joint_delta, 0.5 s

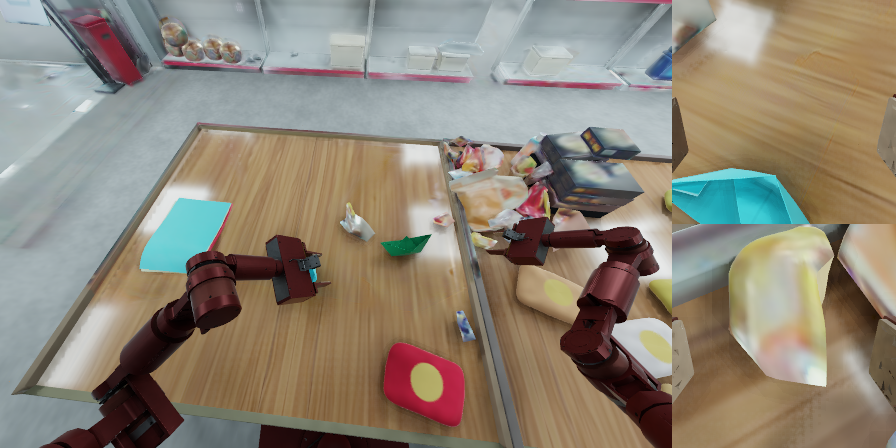R joints 151 -70 -43 -51 15 91 -107, 617 -553 59, 39 35 -85, 82 -54 16, 66. L joints 38 96 -41 -101 -27 82 16, 485 32 180, 26 -61 -75, -95 -29 -9, 70. Base. Head 0 58. Camera 272 2 744, 53 -2 -85, -2 -100 1

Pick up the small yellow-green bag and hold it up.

R500500500522499479494501 L500500500500500500500498 B500500500
